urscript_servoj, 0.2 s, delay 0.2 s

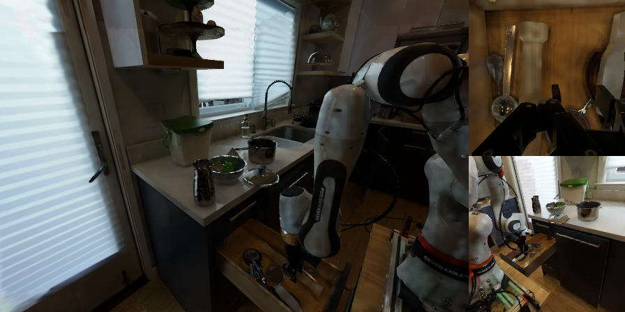R joints 28 30 -2 -150 16 172 13, 315 145 -217, -15 -4 -99, 4 100 -5, 44. Camera 172 651 443, 62 -69 -38, -74 -67 1
servoj([0.4958, 0.5304, -0.0275, -2.6233, 0.2743, 3.0018, 0.2315])
rq_move(130)

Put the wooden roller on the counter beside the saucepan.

servoj([0.5645, 0.5315, -0.1065, -2.7197, 0.2775, 3.1641, 0.2615])
rq_move(111)
